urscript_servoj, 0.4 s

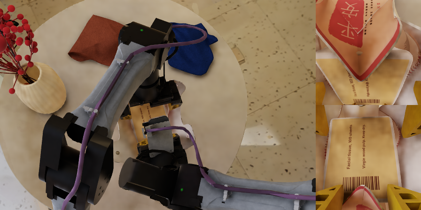R joints 65 83 41 -20 41 50, 229 -5 87, 74 2 -67, 6 -100 3, 42. L joints -34 125 109 -84 7 -36, 306 -1 96, -20 -1 -98, 5 -100 0, 92. Camera 50 28 818, 34 -7 -94, -19 -98 0
servoj([1.1267, 1.4554, 0.7165, -0.3562, 0.7199, 0.8733]) # right
rq_move(139) # right
servoj([-0.5928, 2.1795, 1.9021, -1.4595, 0.1188, -0.6365]) # left
rq_move(4) # left

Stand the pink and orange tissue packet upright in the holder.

servoj([1.1864, 1.4822, 0.7186, -0.4172, 0.7366, 1.0005]) # right
servoj([-0.5894, 2.1685, 1.8879, -1.4590, 0.1224, -0.6382]) # left
rq_move(0) # left
